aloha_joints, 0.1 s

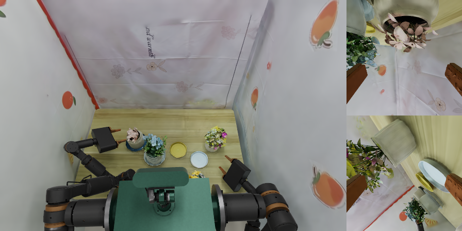R joints 65 -113 92 140 29 -63 -105, 288 -319 86, 83 43 -36, -53 38 -76, 72. L joints -116 -118 65 -133 -35 126 -127, 446 266 169, 45 -78 -43, 87 50 0, 72. Camera -141 -43 1209, 57 0 -83, -3 -100 -2
[-2.017, -2.063, 1.132, -2.313, -0.618, 2.192, -2.225, 1.00, 1.134, -1.978, 1.602, 2.444, 0.507, -1.096, -1.834, 1.00]

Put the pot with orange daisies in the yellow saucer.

[-2.017, -2.063, 1.132, -2.313, -0.618, 2.192, -2.225, 1.00, 1.008, -1.918, 1.595, 2.433, 0.719, -1.079, -1.747, 1.00]
